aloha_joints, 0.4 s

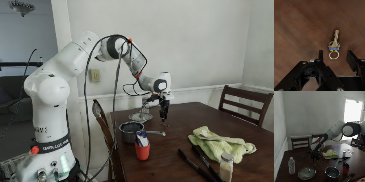R joints 1 49 -5 -87 6 137 67, 710 -38 54, 1 0 -100, 95 30 1, 48. Camera -137 -623 498, 68 70 -22, 71 -71 -3
[0.017, 0.852, -0.084, -1.517, 0.103, 2.391, 1.162, 0.54]

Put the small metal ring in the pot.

[0.021, 0.871, -0.089, -1.478, 0.108, 2.360, 1.183, 0.55]
